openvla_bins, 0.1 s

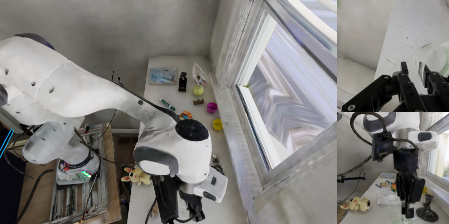R 73 318 534, 7 83 55, -28 -51 81, 23. Camera 720, 0 -63 -77

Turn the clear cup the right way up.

129 132 127 134 127 129 68
